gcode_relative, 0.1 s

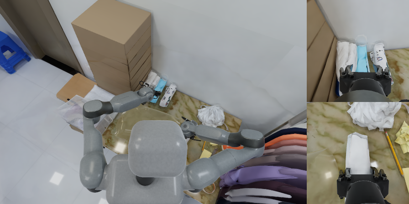R 372 -308 35, 24 -19 -95, -62 -79 0, 61. L 699 -61 162, 66 -25 -71, -48 -87 -14, 72. Camera -103 -16 1359, 50 -2 -87, 0 -100 2

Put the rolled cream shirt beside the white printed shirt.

T1 G91 G1 X0.7 Y0.3 Z0.6 A0.0 B0.0 C0.0 S20.7
T2 G91 G1 X7.6 Y8.1 Z-0.4 A0.8 B-0.6 C0.1 S74.6
